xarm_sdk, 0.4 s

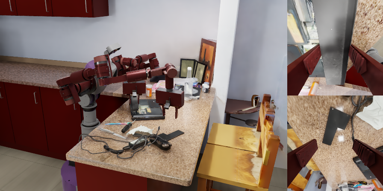R 646 -286 136, 3 9 -100, -99 17 -2, 72. L 320 -53 87, -4 7 -100, -90 -43 0, 51. Camera 983 -1678 778, -32 88 -34, 94 34 0
right.set_servo_cartesian([645.7, -285.9, 135.6, -179.0, 5.5, -99.4])
right.set_gripper_position(663)
left.set_servo_cartesian([320.3, -53.1, 87.2, 179.9, 4.7, -64.5])
left.set_gripper_position(470)

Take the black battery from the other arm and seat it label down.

right.set_servo_cartesian([663.9, -293.3, 74.0, -180.0, 0.1, -116.9])
right.set_gripper_position(667)
left.set_servo_cartesian([314.4, -52.6, 76.4, 179.8, 4.6, -64.2])
left.set_gripper_position(81)
